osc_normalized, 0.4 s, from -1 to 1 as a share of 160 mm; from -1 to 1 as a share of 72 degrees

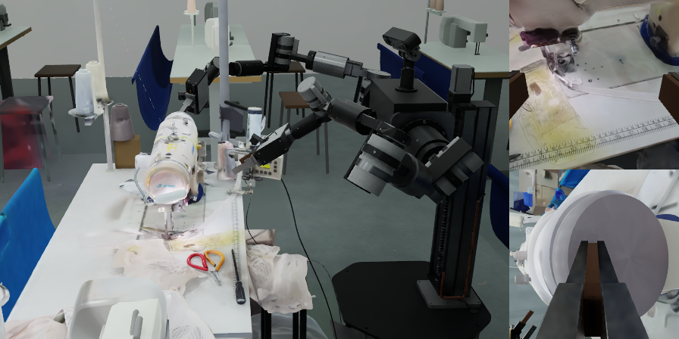R 812 -143 225, 44 80 -42, 0 -47 -89, 0. L 617 327 207, 79 -21 -57, -26 -97 0, 74. Base. Head 16 35. Camera 646 1986 830, -4 -93 -36, -100 4 0

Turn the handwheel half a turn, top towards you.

[-0.054, 0.002, -0.022, 0.000, 0.000, 0.002, 1.00, 0.000, 0.000, 0.000, 0.000, 0.000, 0.000, -0.99, 0.000, 0.000, 0.000, 0.000, 0.000]
